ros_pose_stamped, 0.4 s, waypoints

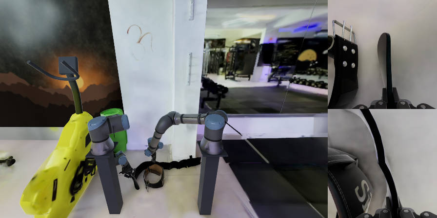R 461 80 86, -9 -12 -99, 98 -17 -7, 9. L 242 287 85, -18 -43 -88, -31 88 -36, 10. Camera -740 -78 1212, 94 2 -34, 2 -100 -2
right_pose: {position: {x: 0.4614, y: 0.0802, z: 0.0859}, orientation: {x: 0.761, y: 0.644, z: -0.070, w: 0.017}}
right_gripper: {position: 0.0089}
left_pose: {position: {x: 0.2422, y: 0.2874, z: 0.0847}, orientation: {x: 0.133, y: -0.961, z: 0.207, w: 0.124}}
left_gripper: {position: 0.0100}

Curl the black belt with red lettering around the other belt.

right_pose: {position: {x: 0.4641, y: 0.0844, z: 0.1224}, orientation: {x: 0.761, y: 0.645, z: -0.070, w: 0.016}}
right_gripper: {position: 0.0301}
left_pose: {position: {x: 0.2468, y: 0.3016, z: 0.1167}, orientation: {x: 0.137, y: -0.961, z: 0.208, w: 0.124}}
left_gripper: {position: 0.0303}
